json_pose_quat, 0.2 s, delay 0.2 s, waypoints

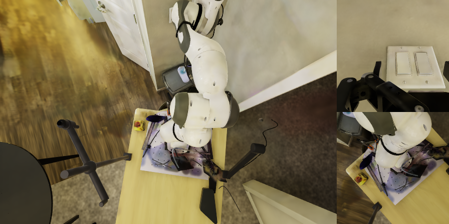R 597 47 399, 43 24 -87, -49 87 0, 87. Camera -108 66 1208, 19 3 -98, 13 -99 0
{"arm": {"position": [0.597, 0.047, 0.399], "rotation": [0.247, -0.242, 0.936, 0.066], "gripper": 0.087}}

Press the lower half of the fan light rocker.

{"done": true}
